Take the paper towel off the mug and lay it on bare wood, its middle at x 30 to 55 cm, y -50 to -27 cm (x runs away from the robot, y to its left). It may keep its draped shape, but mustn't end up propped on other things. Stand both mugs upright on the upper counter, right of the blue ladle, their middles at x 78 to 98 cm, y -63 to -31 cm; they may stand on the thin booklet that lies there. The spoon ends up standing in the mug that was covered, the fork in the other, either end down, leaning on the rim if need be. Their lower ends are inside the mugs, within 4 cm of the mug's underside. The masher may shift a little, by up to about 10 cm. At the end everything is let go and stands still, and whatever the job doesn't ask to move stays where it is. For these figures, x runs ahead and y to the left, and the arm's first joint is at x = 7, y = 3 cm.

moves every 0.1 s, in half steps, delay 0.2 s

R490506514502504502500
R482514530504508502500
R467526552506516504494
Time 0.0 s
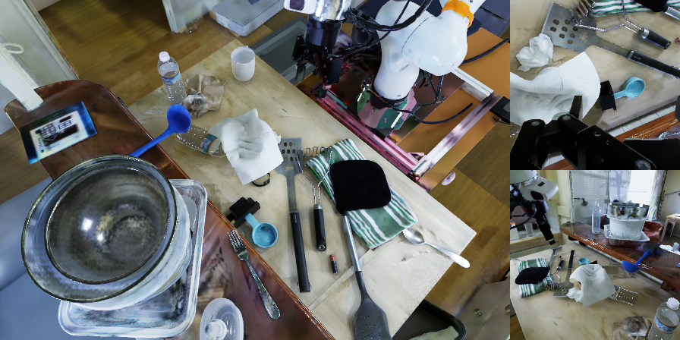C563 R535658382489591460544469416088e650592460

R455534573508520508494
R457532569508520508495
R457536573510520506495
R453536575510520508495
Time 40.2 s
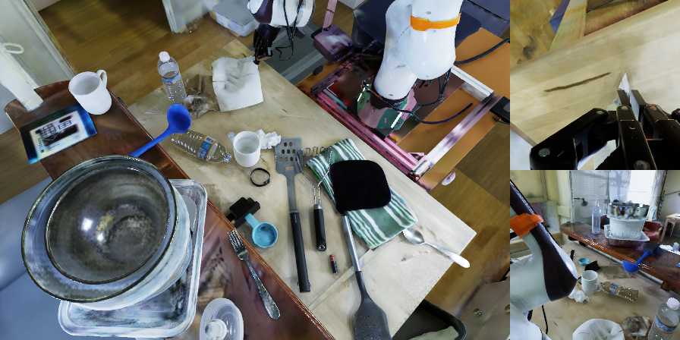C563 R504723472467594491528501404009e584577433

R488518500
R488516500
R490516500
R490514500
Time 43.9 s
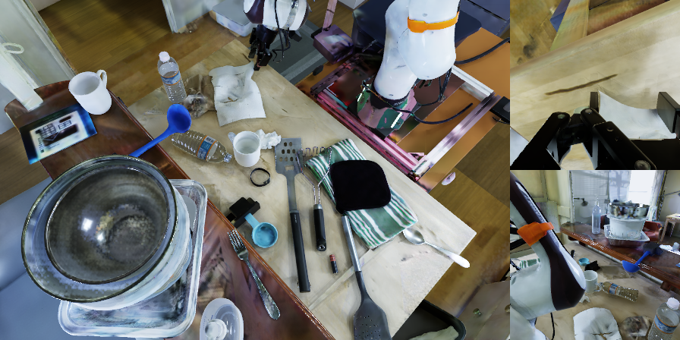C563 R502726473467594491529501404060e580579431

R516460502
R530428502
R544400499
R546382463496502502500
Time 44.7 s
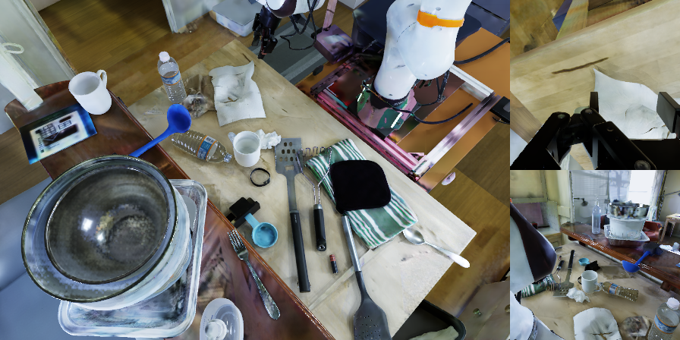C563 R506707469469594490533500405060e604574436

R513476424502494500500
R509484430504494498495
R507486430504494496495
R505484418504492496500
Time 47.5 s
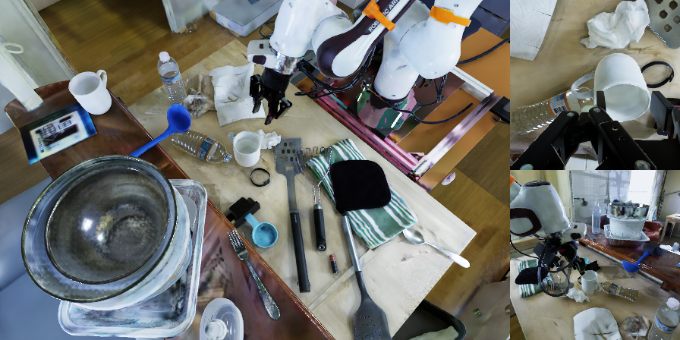C563 R506694386474594478565500424046e618573429

R483536436
R481528448
R483526458500500502500
R484522464
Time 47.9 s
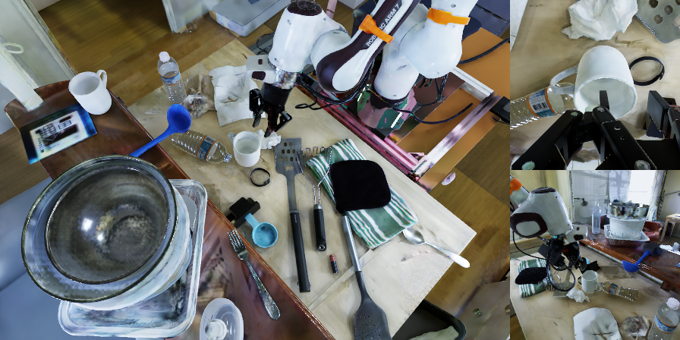C563 R506698379475594477568500427044e613573426

R486520466
R486520468500500502500
R486518468
R486518468
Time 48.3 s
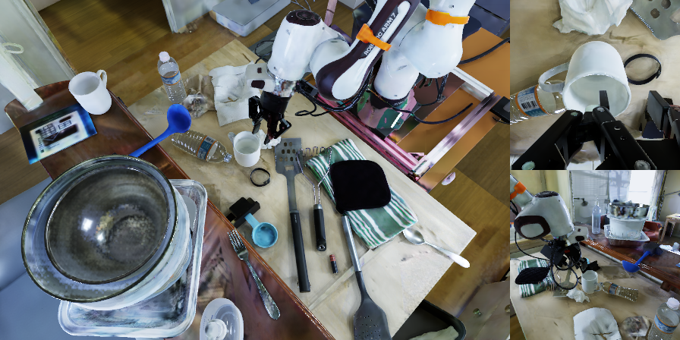C563 R506700377475594477569500427044e610573425

R486518468
R488516474
R488512478
R488510482
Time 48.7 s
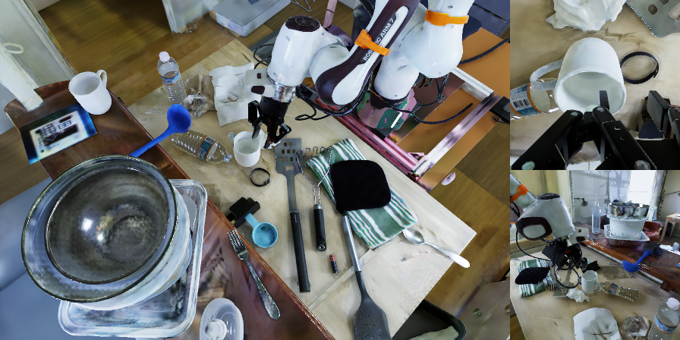C563 R506701374475594477570501428044e608573424

R488508484
R488506486
R488506486
R490506488
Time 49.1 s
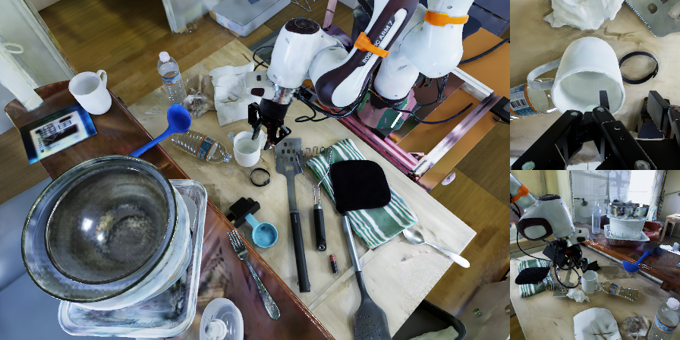C563 R506701374475594477570501428044e606573423

R492506492
R494504496
hold
hold
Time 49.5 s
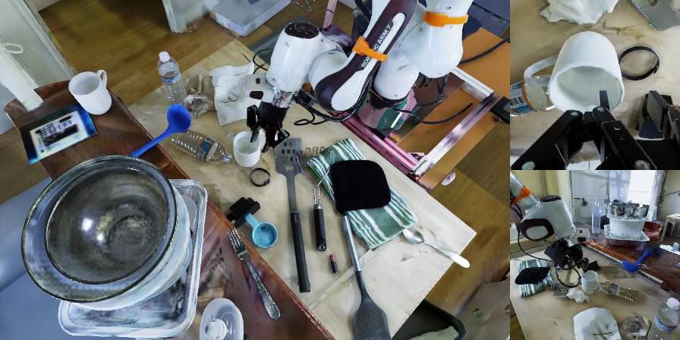C563 R504702372474594477568501427044e605573422

R500498504
R502498504
R502498504
R502498504
R502498504
R502498504
R502498504
R502498502
R504498502
R504498502
R504498502
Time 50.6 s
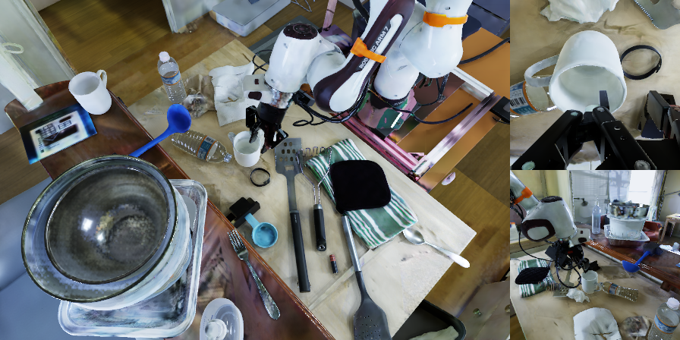C563 R504702372474594477568501427044e604573422

R504498502
R504500502
R504500502
R504502502
R498514498
R490526494
R484544488500498500491
R480556486500496500491
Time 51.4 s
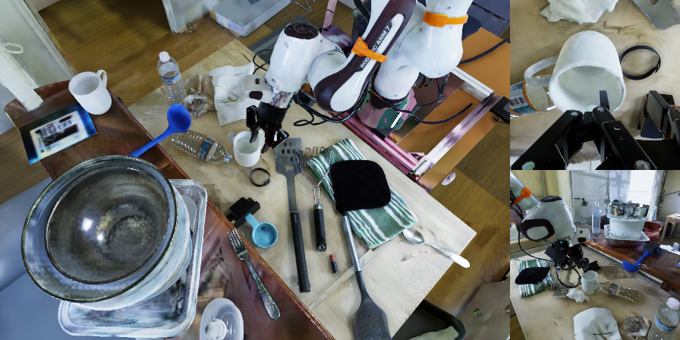C563 R504703372474594477568501426043e603573421

R480556484500496500493
R480554482
R476546482
R476542482
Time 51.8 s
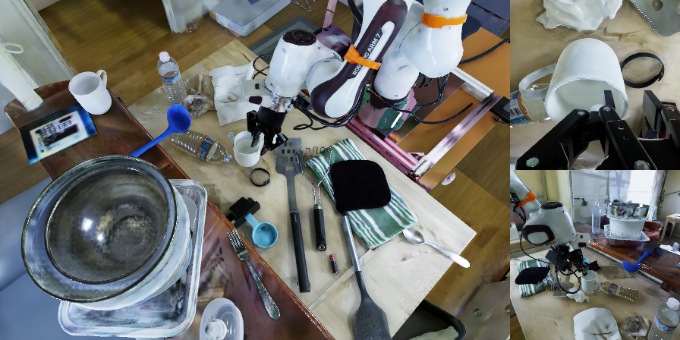C563 R504709372475594477568500427035e598574419

R476532484
R478530486502498502495
R478528486502498502495
R480524486500498502495
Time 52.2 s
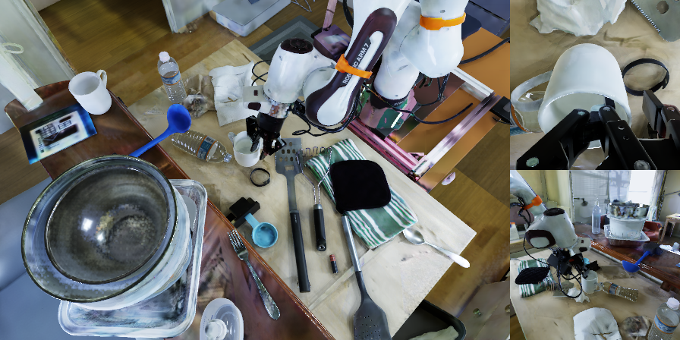C563 R504713371475594477568500427032e594575417

R484522486500498502492
R490520486500498502493
R494520488502498500487
R498518488502498500493
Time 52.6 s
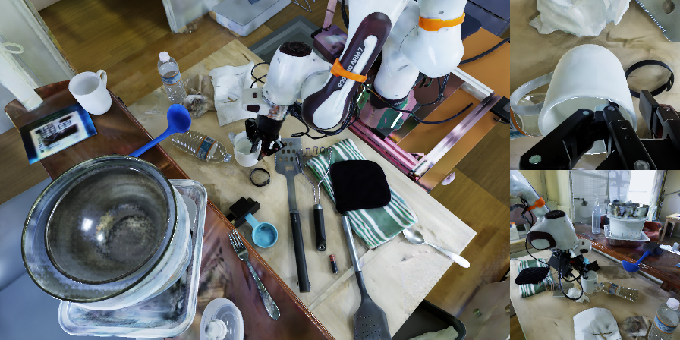C563 R503715371475594477568500427022e593575416

R496516488502498500479
R496514490502498500485
R494514490502498502487
R498516490502498500490
